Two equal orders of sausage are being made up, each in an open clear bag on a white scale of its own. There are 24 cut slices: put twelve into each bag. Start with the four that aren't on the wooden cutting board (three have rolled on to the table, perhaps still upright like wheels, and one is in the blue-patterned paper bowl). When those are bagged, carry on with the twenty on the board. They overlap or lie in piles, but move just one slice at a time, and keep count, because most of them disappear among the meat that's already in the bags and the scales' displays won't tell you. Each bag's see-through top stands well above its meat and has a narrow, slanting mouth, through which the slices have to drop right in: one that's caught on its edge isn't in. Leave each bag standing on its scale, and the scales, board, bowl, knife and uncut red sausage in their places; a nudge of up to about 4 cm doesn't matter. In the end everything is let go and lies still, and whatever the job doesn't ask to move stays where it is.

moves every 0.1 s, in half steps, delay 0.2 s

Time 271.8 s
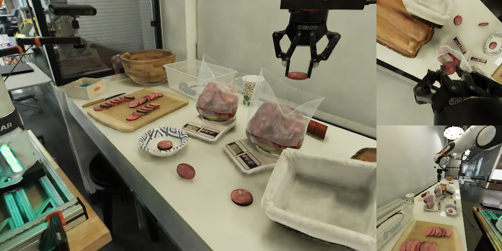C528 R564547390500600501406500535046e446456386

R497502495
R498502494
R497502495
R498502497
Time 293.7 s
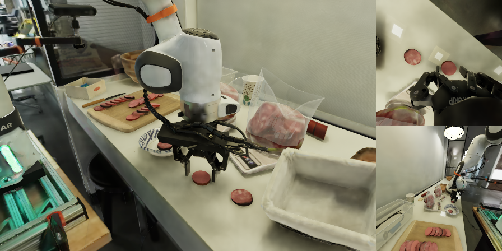C528 R504606368500600500406500535069e439448381

hold
R503500500502500499460
R503500500502500499460
R503484500502500499460
R503468500502500499460
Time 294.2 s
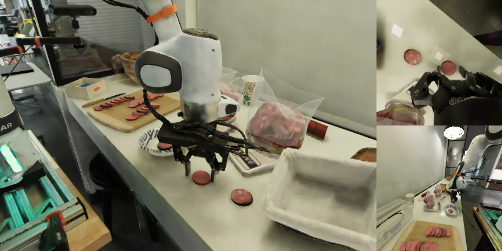C528 R504606368500600500406500535060e439448380

R516432506502500499460
R526400509500500500460
R549394521501500502460
R569400532
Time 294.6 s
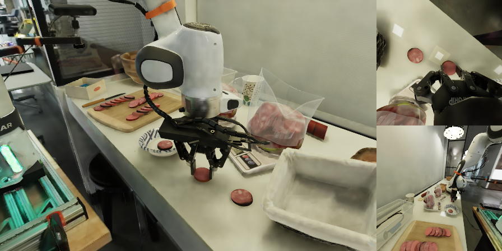C528 R506602368500600500406500535045e437446380

R568428528
R560456519
R538484505
R522500499
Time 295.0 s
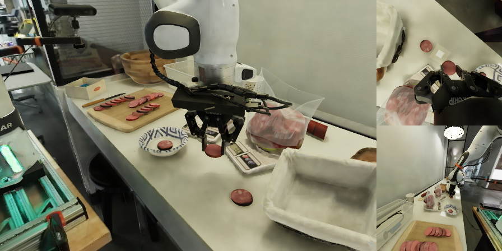C528 R512588372501600501406500535045e430441379

R515506497
R512508496
R513508498
R513508498
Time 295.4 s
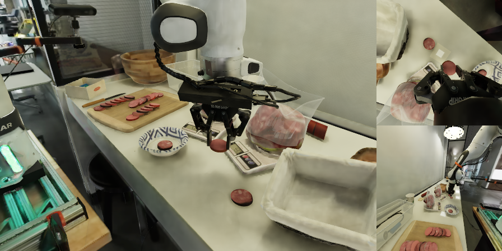C528 R515585373500600502406500535045e430441379

R510508498
R508508497
R503504498
hold
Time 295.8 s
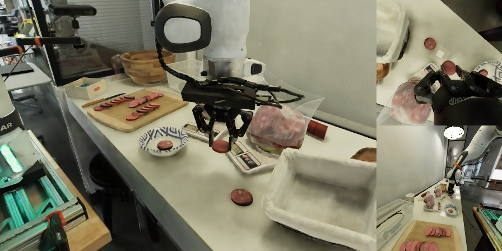C528 R517586373500600500406500535045e431441380

hold
R498496501
R497496502
R497496502
